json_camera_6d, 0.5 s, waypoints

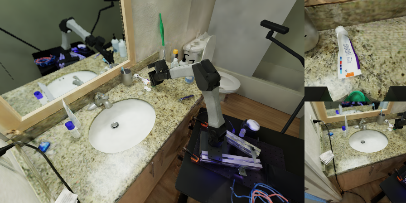R 9 -128 1060, -48 -1 88, 80 -43 43, 29. Camera 671, 0 -71 -70
{"arm": {"position": [0.009, -0.128, 1.060], "rotation": [-0.371, -0.904, -0.211, 0.796, -0.427, 0.428], "gripper": 0.029}}

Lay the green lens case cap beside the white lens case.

{"arm": {"position": [0.011, -0.127, 1.062], "rotation": [-0.371, -0.905, -0.206, 0.796, -0.425, 0.432], "gripper": 0.046}}
